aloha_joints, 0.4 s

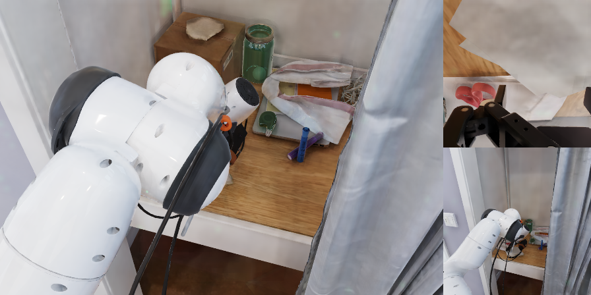R joints -8 51 24 -96 27 139 -113, 624 256 23, -12 57 -81, -98 -19 1, 85. Camera 59 -275 877, 56 37 -74, 55 -83 0
[-0.135, 0.886, 0.418, -1.671, 0.468, 2.422, -1.979, 0.97]

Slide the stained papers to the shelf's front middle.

[-0.129, 0.923, 0.413, -1.651, 0.467, 2.436, -1.992, 0.97]
